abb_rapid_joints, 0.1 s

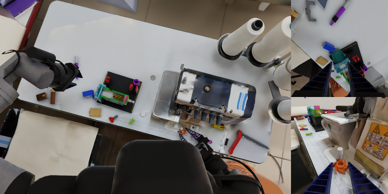R joints 22 -32 25 -73 17 -48 -69, 194 -173 18, 74 63 -23, 65 -76 1, 37. L joints -55 79 -61 -98 92 58 12, 397 275 167, 17 -21 -96, 71 -65 26, 37. Camera 145 -1 1159, 18 0 -98, 0 -100 0
T_ROB_R: MoveAbsJ [22.5,-31.6,25.3,-73.3,16.8,-47.5,-69.5], vmax, fine, tool0;
T_ROB_R: g_MoveTo 36.9;
T_ROB_L: MoveAbsJ [-55.4,78.8,-61.1,-97.6,91.9,57.6,11.9], vmax, fine, tool0;
T_ROB_L: g_MoveTo 37.2;

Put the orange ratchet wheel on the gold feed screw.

T_ROB_R: MoveAbsJ [23.9,-34.2,25.6,-78.6,18.1,-45.1,-69.8], vmax, fine, tool0;
T_ROB_R: g_MoveTo 0.0;
T_ROB_L: g_MoveTo 38.1;
